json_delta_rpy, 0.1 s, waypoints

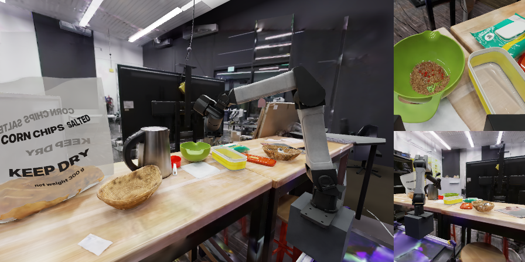R 418 133 158, 69 -47 -56, -57 -82 -1, 24. Camera -103 616 327, 78 -60 -17, -60 -80 3

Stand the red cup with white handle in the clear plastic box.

{"arm": {"position": {"x": 28.8, "y": 96.7, "z": -0.2}, "rotation": {"roll": 12.9, "pitch": -22.0, "yaw": -13.2}}}
